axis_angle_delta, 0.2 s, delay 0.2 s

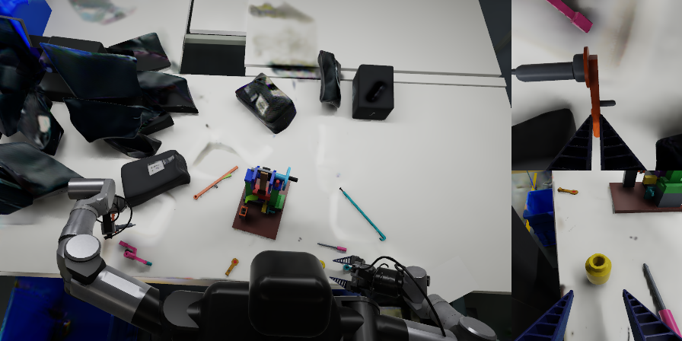R 173 -264 50, 22 83 -51, 97 -25 0, 61. L 343 588 95, -7 17 -98, -26 95 18, 11. Camera 55 48 1298, 38 0 -93, 4 -100 2

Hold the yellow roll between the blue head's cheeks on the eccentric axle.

right position: 0.8 2.8 -1.3; rotation: 0.45 0.89 -0.04 0.7; gripper: 6.1
left gripper: 0.0
